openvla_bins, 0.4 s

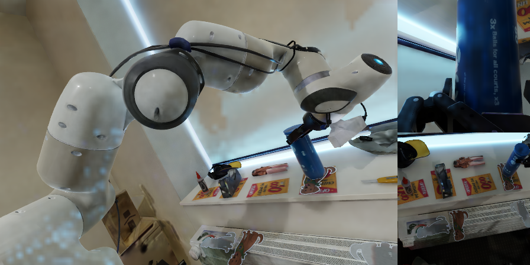R 392 22 648, 2 51 86, -87 44 -24, 88. Camera 400, -45 -89 -4

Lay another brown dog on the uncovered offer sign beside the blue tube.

127 123 119 128 128 128 255
